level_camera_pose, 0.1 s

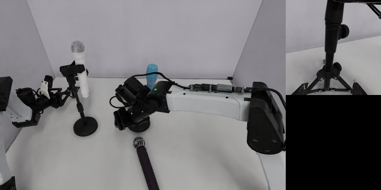R -63 525 460, -44 82 38, -82 -19 -54, 71. L -394 590 712, 51 12 85, 86 -9 -50, 66. Camera 680, 0 65 76, 100 -1 0
R484631365456582538418481446071 L401647428551512585586491450066

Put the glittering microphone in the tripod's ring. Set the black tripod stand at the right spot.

R497644357485597518407493463072 L401644428551508586586497449065
